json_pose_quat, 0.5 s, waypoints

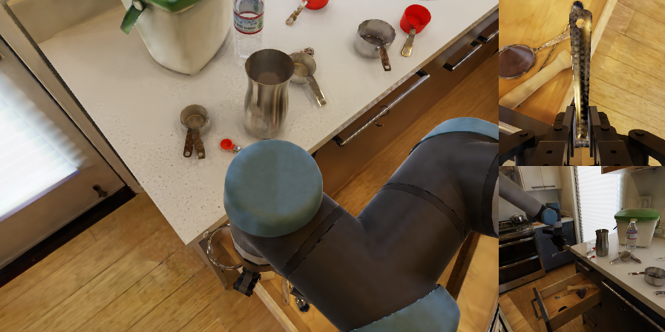R 553 191 40, 0 0 -100, -41 91 0, 10. Camera 488 268 552, 35 -29 -89, -64 -77 0
{"arm": {"position": [0.553, 0.191, 0.040], "rotation": [0.002, 0.211, -0.977, -0.001], "gripper": 0.010}}

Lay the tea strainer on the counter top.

{"arm": {"position": [0.666, 0.201, 0.042], "rotation": [0.003, 0.214, -0.977, -0.001], "gripper": 0.000}}
